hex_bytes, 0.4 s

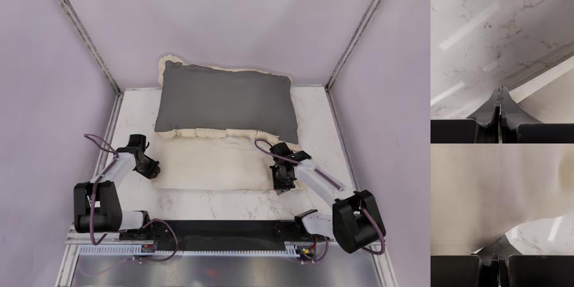R 216 927 290, -4 100 9, 100 4 1, 0. L -291 936 374, 1 98 18, 53 -16 83, 0. Camera 977, -4 87 49, 100 4 0

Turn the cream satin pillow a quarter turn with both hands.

7FE8047F9800800800FFF80A8068017F9807803FFF
